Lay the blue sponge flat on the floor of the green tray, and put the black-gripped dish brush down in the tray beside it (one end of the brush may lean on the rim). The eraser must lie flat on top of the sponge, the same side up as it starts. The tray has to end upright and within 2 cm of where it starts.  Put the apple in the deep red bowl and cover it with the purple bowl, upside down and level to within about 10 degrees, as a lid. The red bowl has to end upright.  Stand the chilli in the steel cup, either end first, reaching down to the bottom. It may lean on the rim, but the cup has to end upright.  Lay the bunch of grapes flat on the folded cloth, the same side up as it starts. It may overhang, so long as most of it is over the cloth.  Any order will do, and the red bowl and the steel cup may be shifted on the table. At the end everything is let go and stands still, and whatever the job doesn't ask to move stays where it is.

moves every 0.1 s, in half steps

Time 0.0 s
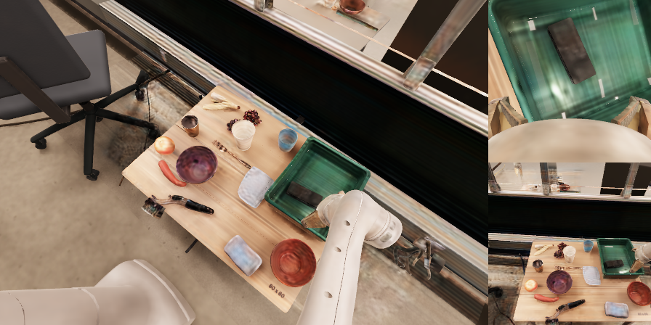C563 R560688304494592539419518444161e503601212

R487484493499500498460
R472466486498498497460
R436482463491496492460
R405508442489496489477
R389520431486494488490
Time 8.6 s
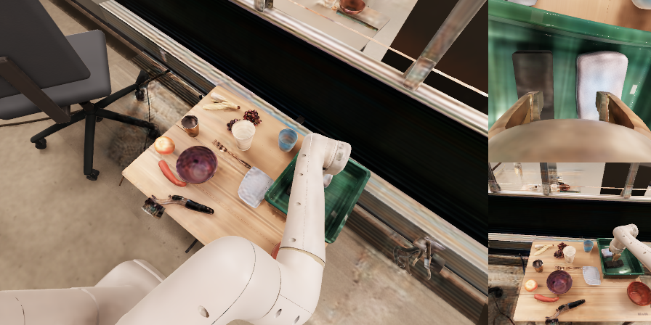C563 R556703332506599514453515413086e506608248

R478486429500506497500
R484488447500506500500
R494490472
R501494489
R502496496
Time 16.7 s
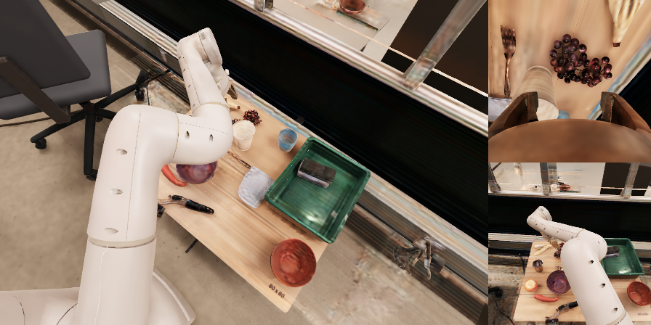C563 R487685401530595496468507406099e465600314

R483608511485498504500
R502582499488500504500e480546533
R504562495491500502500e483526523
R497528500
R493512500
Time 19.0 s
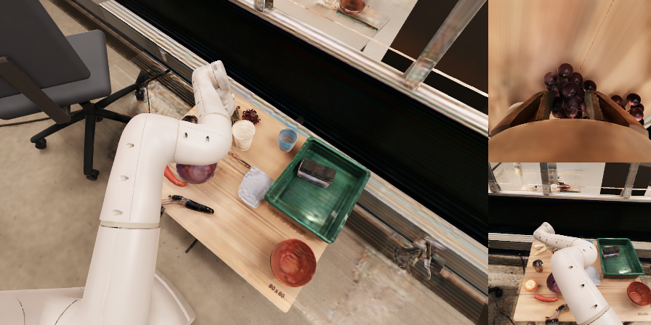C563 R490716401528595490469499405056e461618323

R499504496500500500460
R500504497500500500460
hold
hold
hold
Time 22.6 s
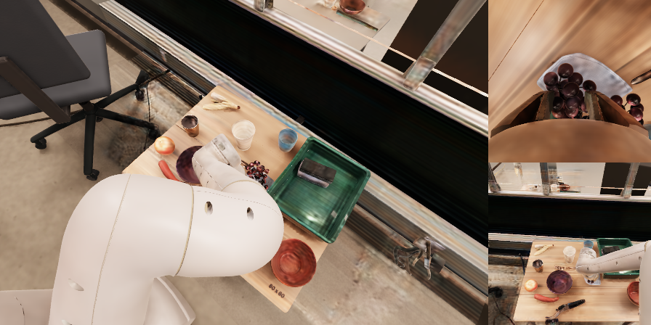C563 R502705325530595501510498401056e483570264

R505492506
R504494505
hold
hold
hold
R500524500
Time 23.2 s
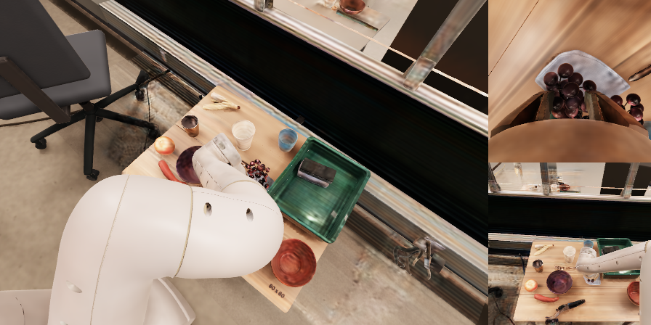C563 R503705325531595502510499401056e483570264

R500548500
R496554495
R495546496
R494526499498500501534
R496512501500500503534
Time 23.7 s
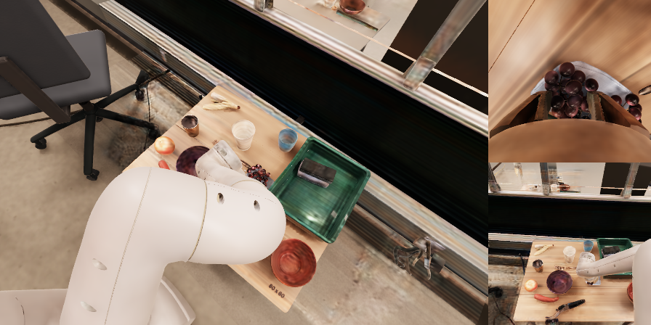C563 R503713325530595502510498401072e485575268

R497504502500500503526
R497504500498500501507
R499504498
R498504497
R497502500
R497502500
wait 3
R500468500
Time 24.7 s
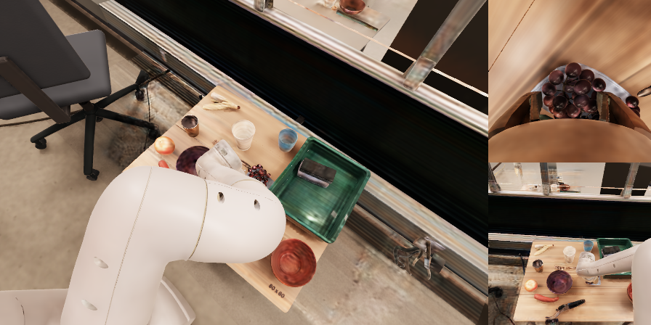C563 R503713325529596501510498401088e485574268

R500436500
R480404510503508500481
R459392516503516500481
R417426533502528499491
R383466547503538500500
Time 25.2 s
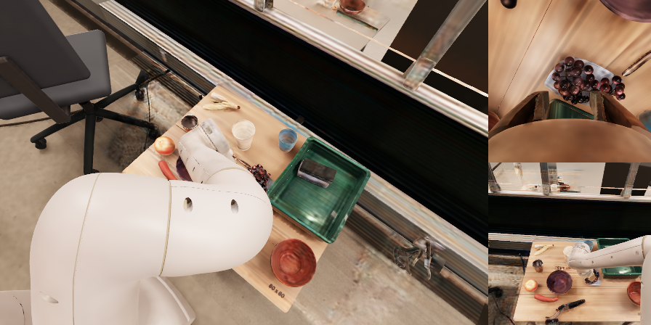C563 R491695327529596494491497400070e479566265

R362488553501536502500
R364490549500538500500
R361492549497538500500e468524583
R361494549497536500500e465530585
R363498545499538498500
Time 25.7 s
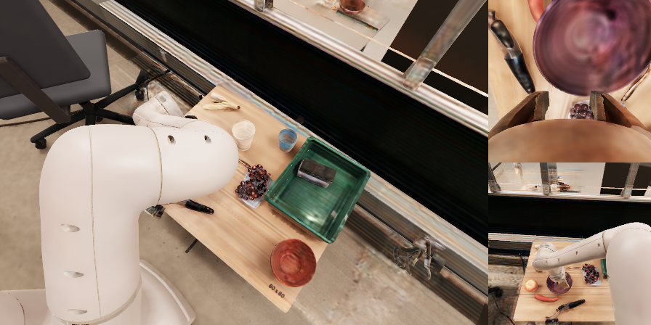C563 R457692339525595482452497413070e470571285

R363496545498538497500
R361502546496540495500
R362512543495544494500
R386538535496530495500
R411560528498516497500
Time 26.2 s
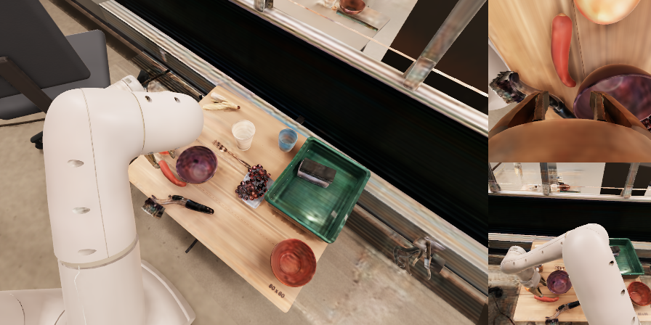C563 R426696349522593471423498436070e457579306

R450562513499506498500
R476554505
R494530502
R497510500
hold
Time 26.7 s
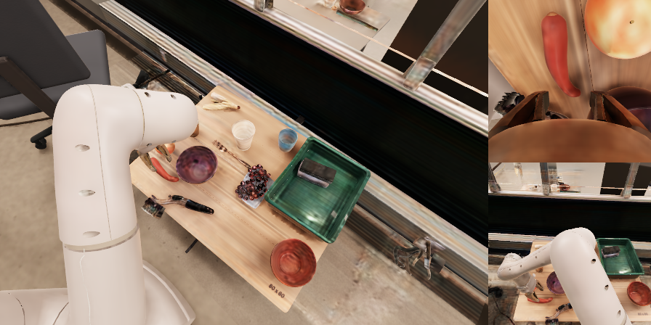C563 R422705350522593470423498437070e453584313

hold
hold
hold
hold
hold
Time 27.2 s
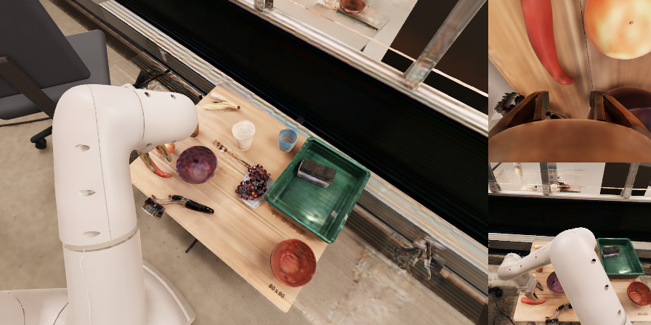C563 R422705350522593471423498437070e452584313

hold
R476492511500496500479
R453486521500492500479
R422484532500486500490
R404484539498480501500
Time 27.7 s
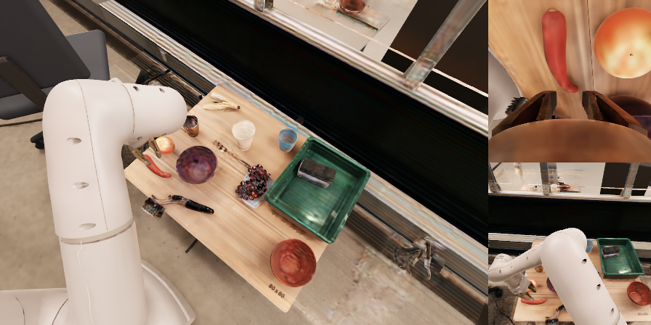C563 R412702355524593472427499432050e447585317

R428524525498486501500
R466562508e462530536
R495570496e478530527
R498558494
R499544496
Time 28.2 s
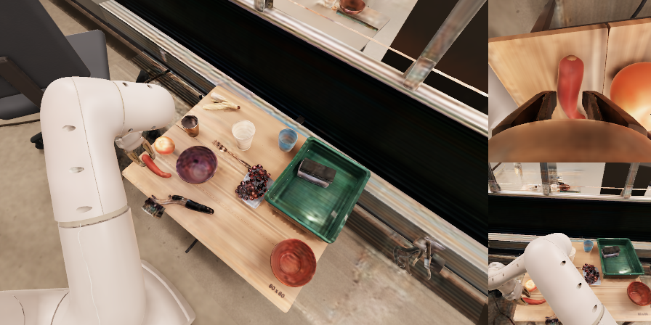C563 R404714358525593473430498429050e439591324

R502536496
R502520499500500500460
R500508500500500500460
R500500500500500500465
R502500499500500500467
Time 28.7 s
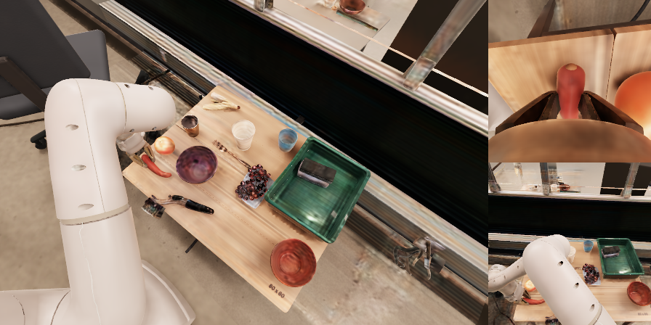C563 R404717357525593473430498429033e438593325

R502500499500500500468
R502500499500500500468
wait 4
R500472500
R500444500
R501406504
R504382505
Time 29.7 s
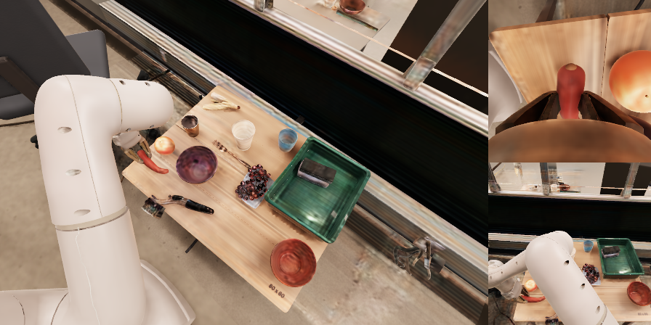C563 R405704357525593472430498428032e440587321

R513388517508502507490
R522404531514504512490
R536428540525508523490
R540446545538510536490e584448405
R560456545538514539490
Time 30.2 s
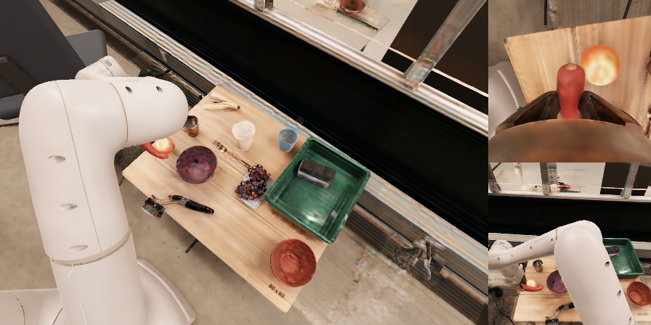C563 R409685366503600493428497430032e454574304

R568458549538514539490
R570464552536514540490
R573466550534514542490
R572470551534516542490
R574474547533516543490
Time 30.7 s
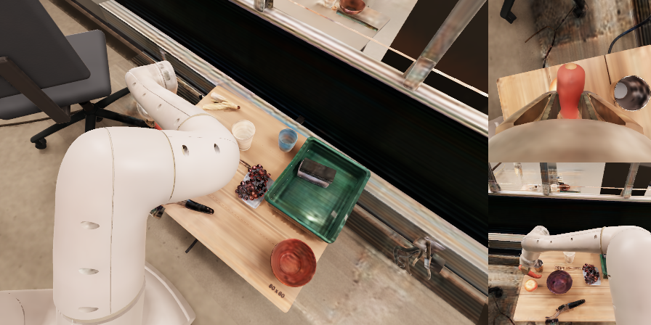C563 R422674380466590527425491434032e475575283

R574476547531514544490
R577478547530514545490
R575480548528514546490
R573484550529514548490
R567490544528512546490
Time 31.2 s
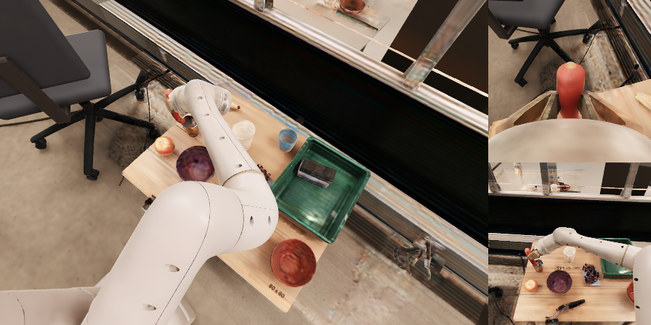C563 R437665394437557554426480435032e492596271

R563496540525510546490
R548514526514506532490
R533536513505504516490
R512522506503502508490
R504508502
